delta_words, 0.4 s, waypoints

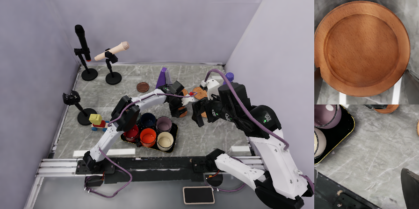R 204 555 297, -37 71 60, 85 0 52, 88. L 152 838 460, 58 82 1, 9 -5 -99, 84. Camera 858, 2 86 51, 100 -2 0

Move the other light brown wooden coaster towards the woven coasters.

R right 0 open 1 L right 7 up 1 away 6 tipaway 2 ccw 1 tipright 2 close 14
